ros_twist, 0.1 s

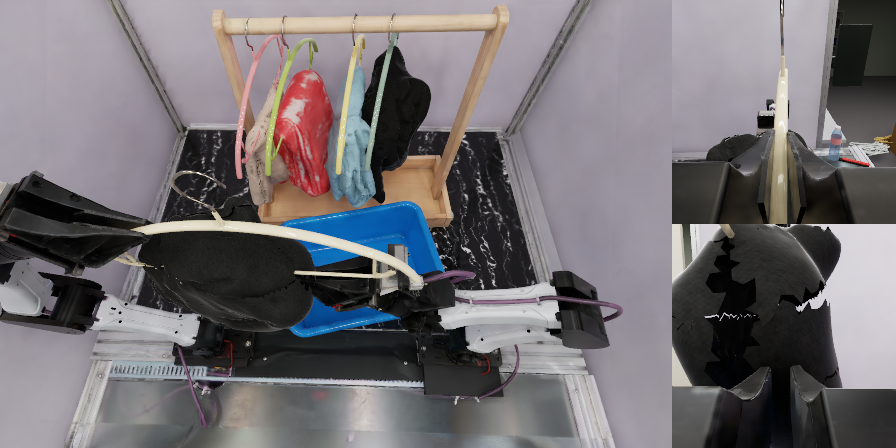R 19 46 444, 2 76 65, 100 -3 1, 10. L -5 213 626, -2 -91 42, -100 3 0, 11. Camera -194 -18 972, 50 3 -87, 3 -100 -1

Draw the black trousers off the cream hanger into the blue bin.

right_twist: {linear: {x: 0.014, y: -0.012, z: 0.001}, angular: {x: 0.00, y: 0.00, z: 0.00}}
right_gripper: {position: 0.000}
left_twist: {linear: {x: 0.000, y: -0.006, z: -0.006}, angular: {x: 0.00, y: 0.00, z: 0.00}}
left_gripper: {position: 0.000}
